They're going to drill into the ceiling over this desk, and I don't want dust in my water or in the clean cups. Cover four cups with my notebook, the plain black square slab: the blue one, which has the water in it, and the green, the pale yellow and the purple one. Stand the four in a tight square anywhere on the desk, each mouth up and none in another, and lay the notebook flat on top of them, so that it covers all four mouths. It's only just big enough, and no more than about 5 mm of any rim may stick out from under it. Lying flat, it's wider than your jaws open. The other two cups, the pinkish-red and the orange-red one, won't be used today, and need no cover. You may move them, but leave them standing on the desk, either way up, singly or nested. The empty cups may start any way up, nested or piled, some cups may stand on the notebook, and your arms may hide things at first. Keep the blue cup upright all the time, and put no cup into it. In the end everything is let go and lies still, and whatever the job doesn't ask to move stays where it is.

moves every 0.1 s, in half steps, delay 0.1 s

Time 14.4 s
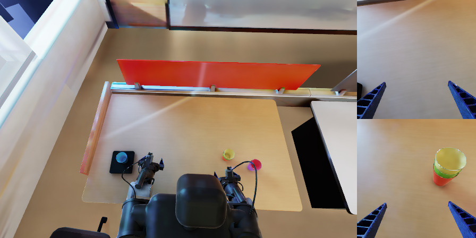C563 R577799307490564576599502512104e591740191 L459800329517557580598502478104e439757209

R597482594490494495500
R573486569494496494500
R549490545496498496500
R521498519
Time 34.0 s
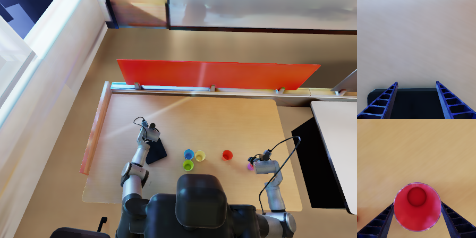C563 R636812315526591532577500437076e616740232 L445824376484592536592500540064e441743292

hold
hold
R500484500 L500518496
R500464502 L502536494
R503436508 L505548484
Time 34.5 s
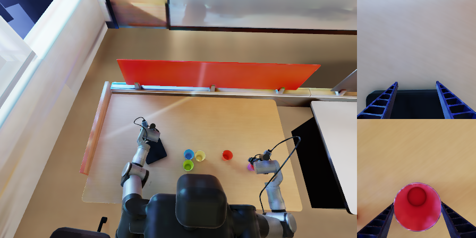C563 R636810314526592530577499436076e617739232 L445827376484592536592500540064e442744291

R503418510 L505548482
R505412516 L512528469496502498500
R507414520 L517510457494506498500
R526432560506504500490 L527502454494516496500
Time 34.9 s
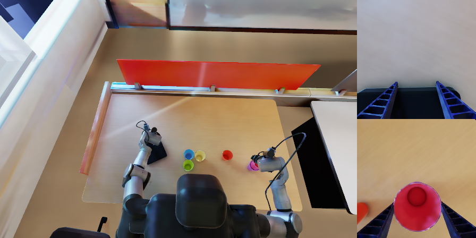C563 R636794315526592530577499436076e620734237 L447832371485592535593500538064e442747289

R543452599504508500490 L534506448490522497500
R543498603502508498490 L534506442488522497500
R538534592502506498490 L534506440488522497500
R524576564500506500490 L530508442488522497500
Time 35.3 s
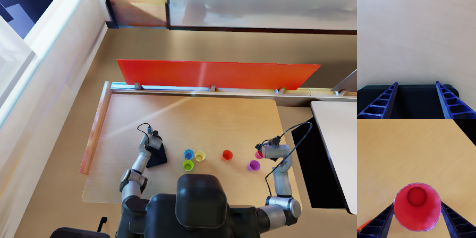C563 R644793333527591530574499433076e620732251 L454832361493595531597500522064e438751283

R522592553 L530506446488522499500
R512578531 L521504458492514499500
R509546521 L514504469494510498500
R507516514 L505504482
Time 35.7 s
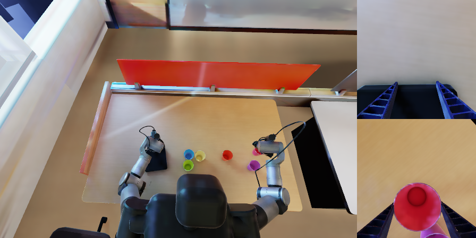C563 R647808340528591529573500432076e614735260 L459832354497596527599500511064e436753280

R500502506 L501506488
R500496506 L499506492
R502496506 L499506492
R502496506 L499506492
R502496506 L499504492
R500496506 L499504492
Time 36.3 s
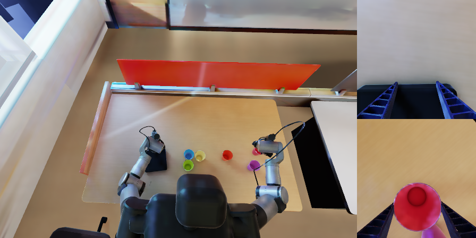C563 R648809341528591529573499431076e613735262 L459832354497596527600500510064e436753279

R500498504 L499504492
L498504494
L498504494
L498504494
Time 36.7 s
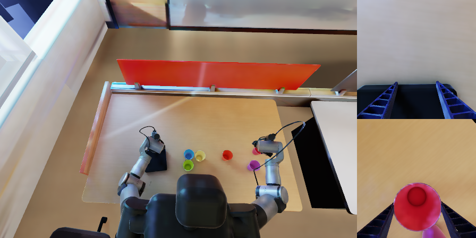C563 R648809341528591530573500432076e613735262 L459832354498596526600500510064e436753279

R500510498 L498504494
R498522498498502498490 L498504494
R498532494 L498504494
R496536496 L498504494
R500526496498500500519 L498504494
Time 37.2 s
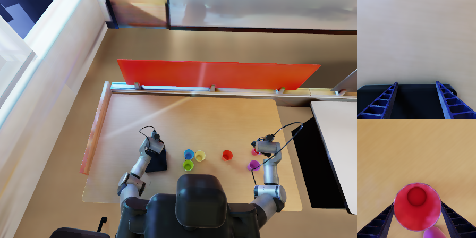C563 R647814341529591529572499431076e612736263 L459832354498596526600500510064e436753279

R498516498498500500519 L498504494
R500504500500500498516 L498504494
L498504494
R500502498 L498504494
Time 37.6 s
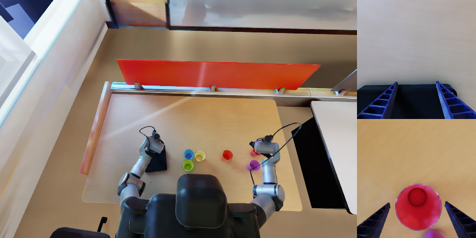C563 R647815341530591529572498431093e611737263 L459832354498596526600500510064e436753279

R500504496 L498504494
R500504496 L498504494
L498504494
L498504494
L498504494
L498504494
R496482496 L498486500
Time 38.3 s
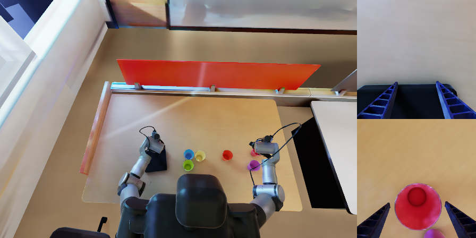C563 R647816341530591528572498431093e612737262 L459832354498596526600500510064e435752279

R491462491 L497466508
R484440477 L484456505498480494500
R475432462 L474456498495460490500
R465460428502494502510 L458476477491444487500
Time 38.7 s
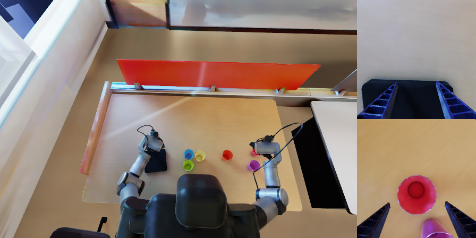C563 R643806336530591528572498431093e615737254 L456826352497598522597498524064e434752279

R457492403502490502510 L453488465489434483500
R454510385500492502506 L445496456487428483500
R455506393502492502500 L447494458487428483500
R468504420502494500500 L449496457487428483500
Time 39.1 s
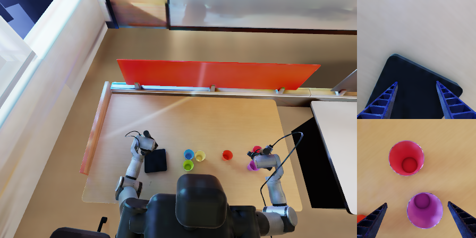C563 R634806315527591531576500435102e618738235 L446825343501599511573492568064e431754275

R478502449500496500500 L449496459489428483500
R491498481 L449496457489428483500
R498498494 L449494457487428483500
L451494459487432483500
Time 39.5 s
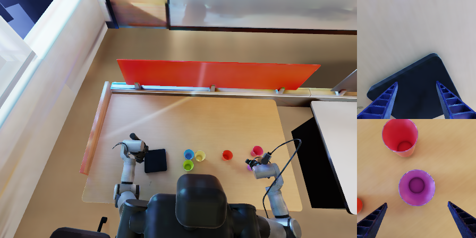C563 R632806309526591532577500436102e618737226 L436825333509600503527495596064e427756268

L451496461489434483500e467500464
L464498472493452488500e466496470
L469498484496470496500
L490494497500486498500
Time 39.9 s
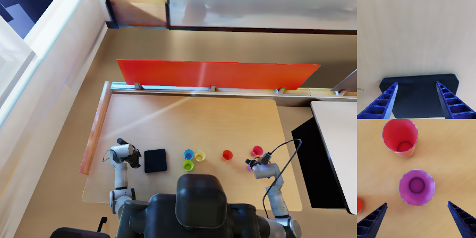C563 R632806309526591532577500436102e618737226 L430825327517598501492501600064e423756263

L494496502
L498496504
L498496504
L498496506
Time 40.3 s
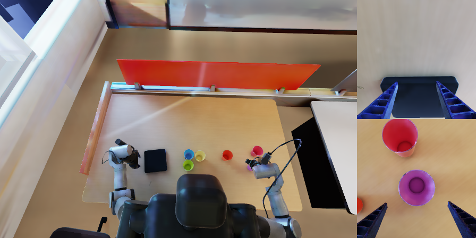C563 R632806309526591531577500436102e618737226 L429824326518598501491501600064e423756262

L498498506
L498498504
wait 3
R502514504
R507528510
